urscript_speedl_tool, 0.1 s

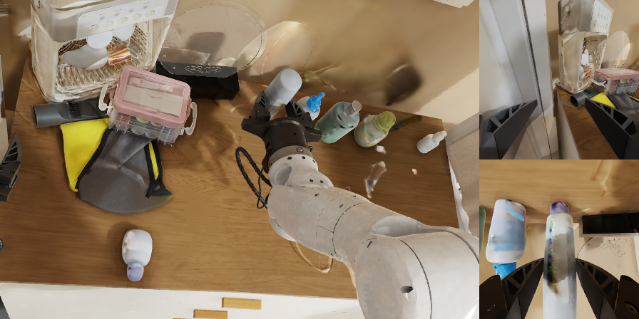R 354 773 484, -1 35 94, -100 0 -1, 45. L -118 774 333, 22 29 93, 97 3 -24, 90. Camera 873, 32 87 39, 94 -34 0

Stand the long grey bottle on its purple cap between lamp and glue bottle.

speedl(in_tool([-0.004, 0.002, 0.004, 0.00, 0.00, 0.00]), a=5) # right
rq_move(255) # right
speedl(in_tool([0.000, 0.000, 0.000, 0.00, 0.00, 0.00]), a=5) # left
rq_move(0) # left
